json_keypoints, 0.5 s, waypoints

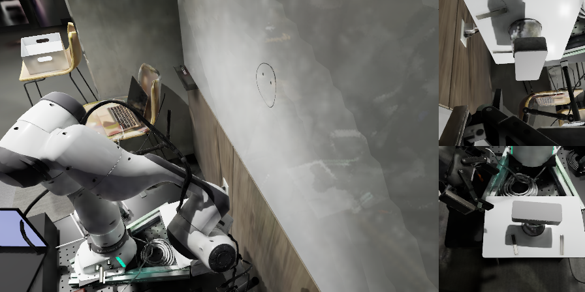R 295 -104 226, 4 73 -68, -99 10 5, 89. Camera 153 -658 1107, 28 69 -67, 93 -38 0
{"arm": {"points": [290.3, -192.2, 307.6, 348.8, -109.6, 223.2, 240.8, -99.2, 228.6]}}

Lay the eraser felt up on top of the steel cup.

{"done": true}
